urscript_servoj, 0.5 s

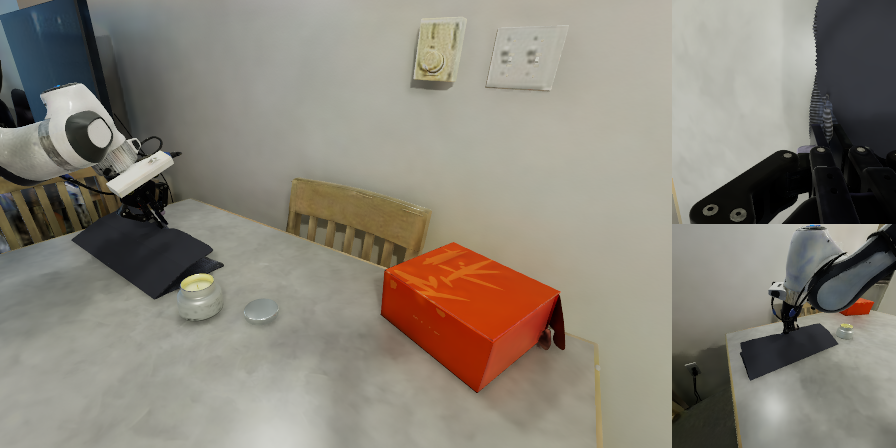R joints 31 56 -3 -76 -19 149 -44, 723 371 65, 37 -3 -93, -93 5 -37, 9. Camera 339 -434 419, 75 51 -41, 57 -82 2
servoj([0.5480, 0.9714, -0.0567, -1.3320, -0.3245, 2.6001, -0.7755])
rq_move(229)

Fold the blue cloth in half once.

servoj([0.5532, 1.1531, -0.0907, -1.1269, -0.3308, 2.6237, -0.7413])
rq_move(254)
